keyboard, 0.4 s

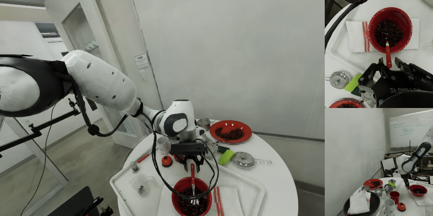R 11 526 422, -6 98 -20, -96 0 27, 44. Camera 615, -10 39 92, 97 25 0

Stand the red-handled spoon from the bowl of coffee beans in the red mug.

> r1 e1 x43
